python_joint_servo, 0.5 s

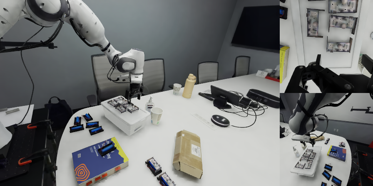R joints 21 47 -17 -92 16 137 68, 687 86 195, 0 0 -100, 95 33 0, 88. Camera 293 -611 664, 47 76 -45, 87 -49 8
arm.servo_j([0.369, 0.817, -0.290, -1.601, 0.274, 2.391, 1.186])
arm.gripper.move(0.088)

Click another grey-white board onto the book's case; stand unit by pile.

arm.servo_j([0.365, 0.871, -0.287, -1.551, 0.292, 2.383, 1.229])
